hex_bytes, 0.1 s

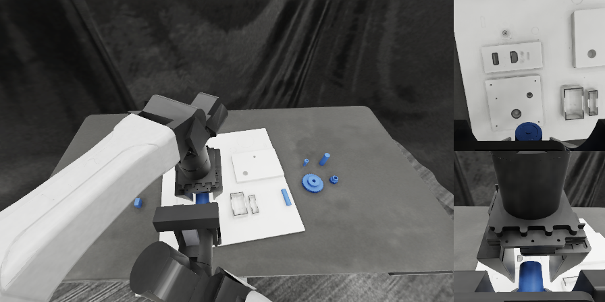R -66 432 161, -6 28 96, 100 0 6, 29. L -65 426 189, 0 98 21, 100 -1 7, 49. Camera 544, -2 79 61, 100 2 0

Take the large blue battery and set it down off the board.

800800800800800800FFF80F7FB808809816815574
